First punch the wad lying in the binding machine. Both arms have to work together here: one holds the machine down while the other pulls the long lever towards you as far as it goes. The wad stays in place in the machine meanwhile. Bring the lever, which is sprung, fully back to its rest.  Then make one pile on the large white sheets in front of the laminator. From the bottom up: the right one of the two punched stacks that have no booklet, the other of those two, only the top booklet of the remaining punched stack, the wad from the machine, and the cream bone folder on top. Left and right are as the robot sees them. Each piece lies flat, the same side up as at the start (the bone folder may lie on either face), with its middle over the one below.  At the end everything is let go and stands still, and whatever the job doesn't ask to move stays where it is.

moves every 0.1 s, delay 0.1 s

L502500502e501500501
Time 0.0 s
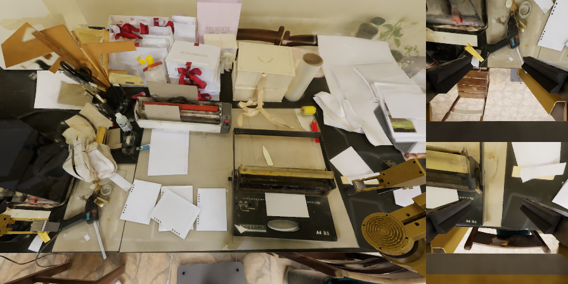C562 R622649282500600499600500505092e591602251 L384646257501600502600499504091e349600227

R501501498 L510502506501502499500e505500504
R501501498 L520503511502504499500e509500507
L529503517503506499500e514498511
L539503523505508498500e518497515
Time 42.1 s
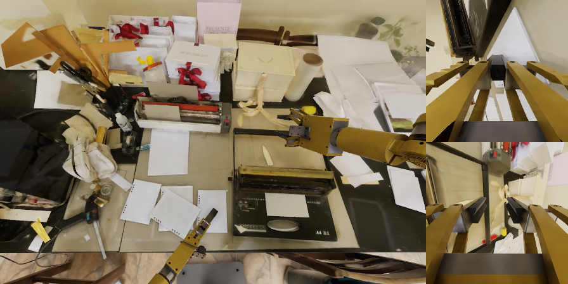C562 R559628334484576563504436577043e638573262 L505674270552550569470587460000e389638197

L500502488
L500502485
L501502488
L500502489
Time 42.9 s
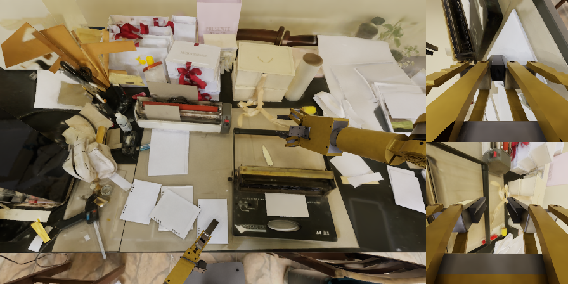C562 R559628334484576563504436577043e638573262 L506674262552550569471587460000e390639191

L501502488
L500502488
L500502486
L500502489
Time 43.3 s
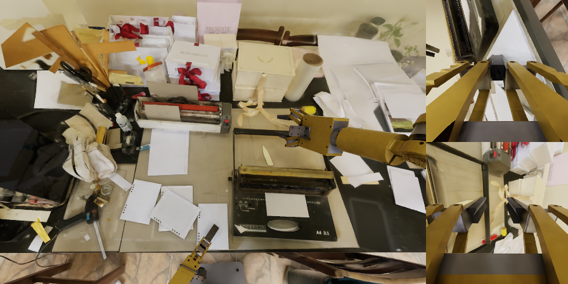C562 R559628334484576563504436577043e638573262 L506674257552550569471587459000e390640188

L500502488
L500502485
L500502488
L500502488
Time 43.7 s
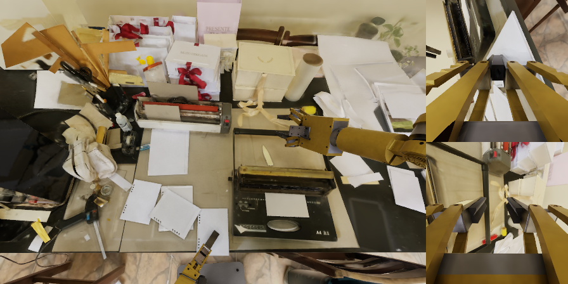C562 R559628334484576563504436577043e638573262 L506674253552550569471587459000e390640185

L500502486
L500503489
L500502491
L500502491
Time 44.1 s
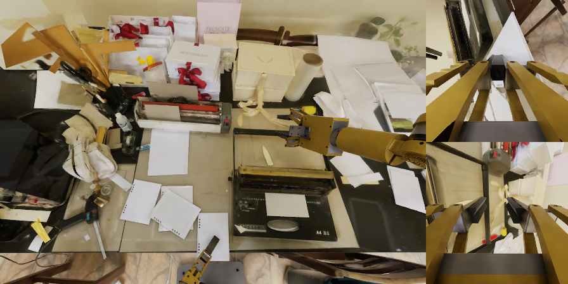C562 R559628334484576563504436577043e638573262 L506674249552550569471587459000e390641183

L500497493
L500492497
L497493494
L493495491
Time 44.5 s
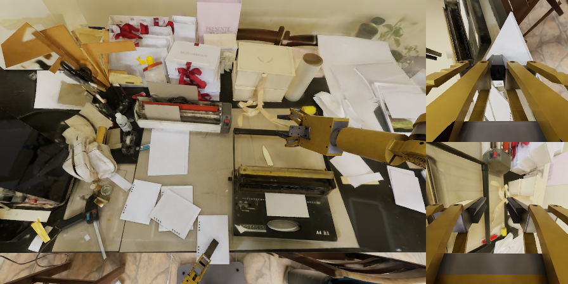C562 R559628334484576563504436577043e638573262 L505674246551551569470586459000e390641181

L491497488
L493498491
L493498491503500497500
L492497490507500494500
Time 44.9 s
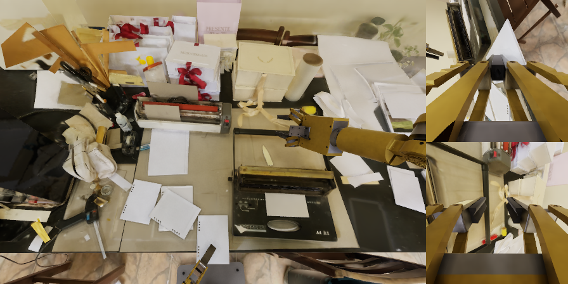C562 R559628334484576563504436577043e638573262 L503671243552550569472587459000e388641179

L489500488508501495500
L491502490506501497500
L491501491507500496521
L491498490508500494521
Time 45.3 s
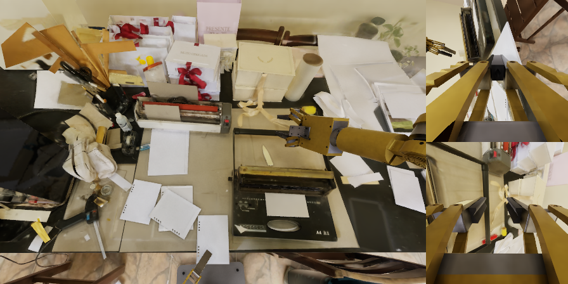C562 R559628334484576563504436577043e638573262 L500669239555538574479593469001e380640176

L490499489508501495518
L492500491507500497500
L493500492506500497513
L494498492506500495513
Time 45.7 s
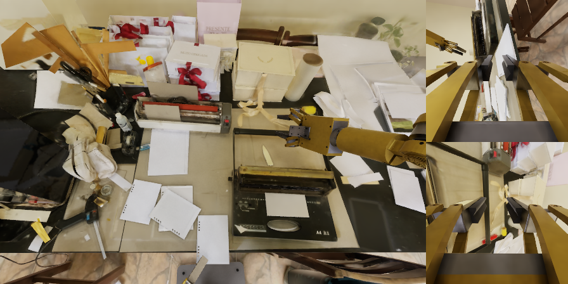C562 R559628334484576563504436577043e638573262 L497668235558525578486597479022e376639175

L493499492506501496509
L495499492506501497500
L495499494505500497500
L497500496503500498500
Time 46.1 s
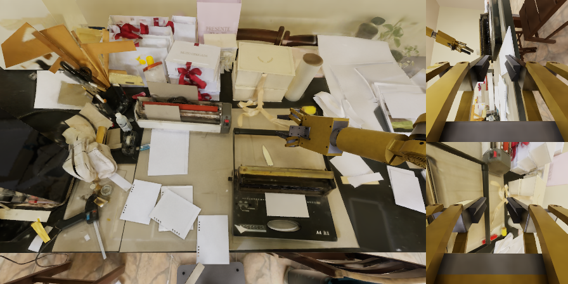C562 R559628334484576563504436577043e638573262 L494667232559515579492599487032e375638175

L497499496503500498520
L497498496503500498520
L497499495502500499513
L497499496502500498500
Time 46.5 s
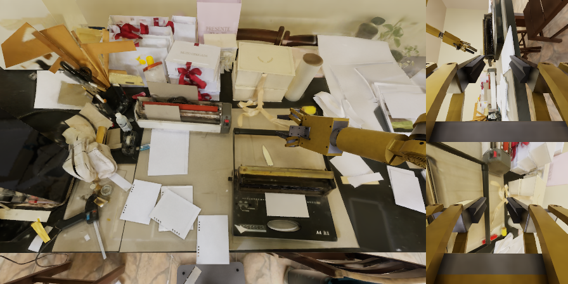C562 R559628334484576563504436577043e638573262 L493667230559510580495600492051e375638175

L497500496
L498500497502500499500
L498499497
L498499497502500499500
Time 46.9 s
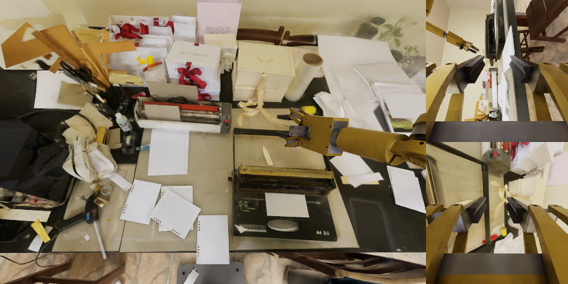C562 R559628334484576563504436577043e638573262 L491667229559507580497600494051e375638174

L498499497
L499500497
L499500498501501499500
L498499498
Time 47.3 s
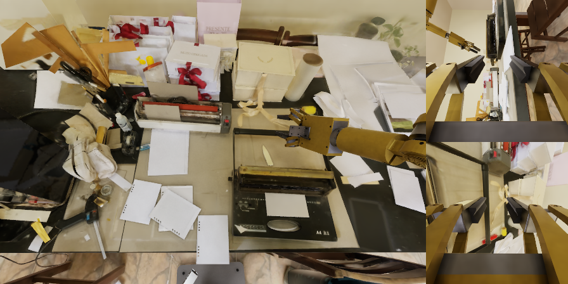C562 R559628334484576563504436577043e638573262 L491667228559505580498600496051e375638174

L498499499501500499500
L499500499
L500497499
L501494500
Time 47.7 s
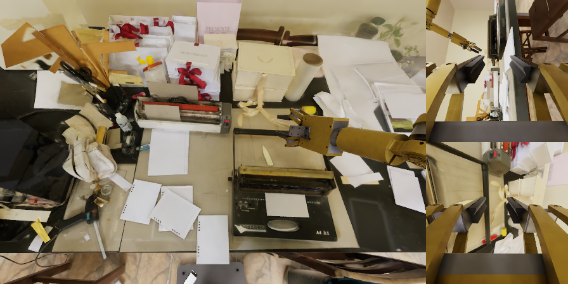C562 R559628334484576563504436577043e638573262 L490666227559503580499600497051e376639174

L500496500
hold
hold
hold
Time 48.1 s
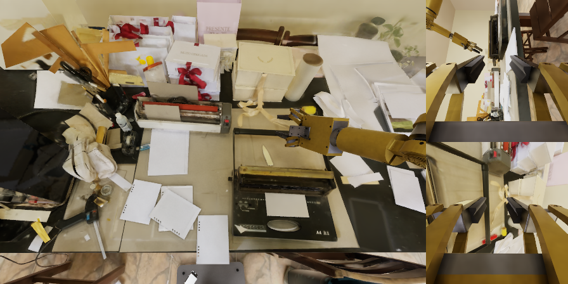C562 R559628334484576563504436577043e638573262 L491665227559503580499600497051e376639174

L500506500
L500512501
L500514502
L500513502500500501500
L500513502
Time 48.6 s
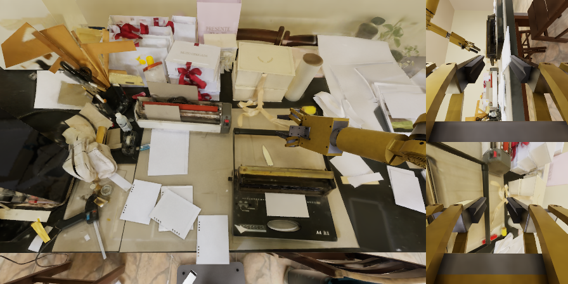C562 R559628334484576563504436577043e638573262 L490670227560503580499600497051e376639174

L500514502
L503511504
L506509506
L508505509
